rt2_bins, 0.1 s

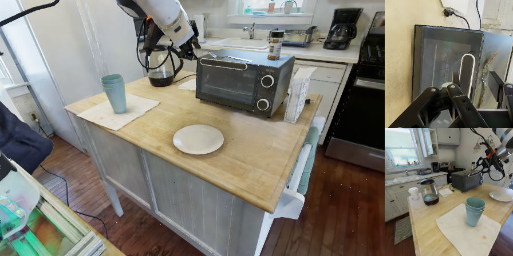R 672 -128 250, 77 5 -64, 64 8 77, 43. Camera 7 -549 404, 70 48 -53, 54 -84 -4

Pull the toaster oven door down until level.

0 129 126 127 128 128 124 134
